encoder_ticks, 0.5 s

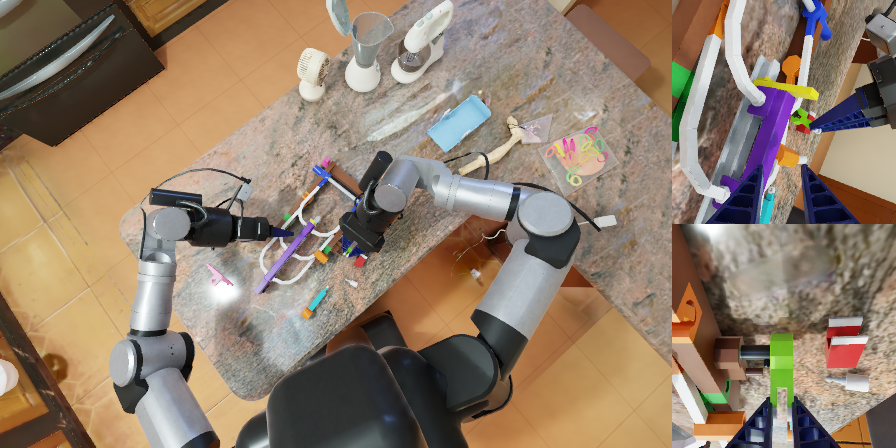R joints -67 -77 69 -106 -119 64 7, 281 -148 50, -21 46 -86, -90 -44 -2, 14. L joints -68 34 -39 -61 110 86 85, 386 -29 106, -29 -75 -59, -30 -52 80, 27. Camera 223 -84 960, 15 -7 -99, -43 -90 0
1287,1171,2834,841,691,2771,2127,14,1277,2429,1606,1359,3301,3029,3011,27

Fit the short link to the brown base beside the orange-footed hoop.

1280,1190,2835,864,692,2774,2126,0,1277,2429,1606,1359,3301,3029,3011,27
